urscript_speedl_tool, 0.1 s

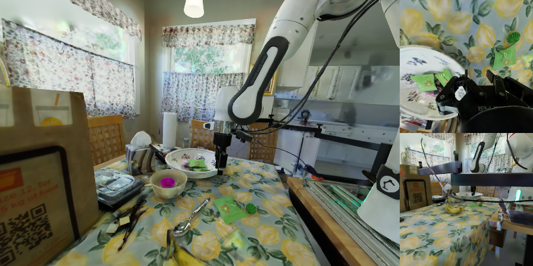R 103 278 561, -1 100 -1, 2 -1 -100, 60. Camera 370, 2 21 98, 100 -8 0

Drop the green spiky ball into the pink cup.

speedl(in_tool([0.074, 0.103, 0.001, 0.00, 0.00, 0.00]), a=5)
rq_move(81)
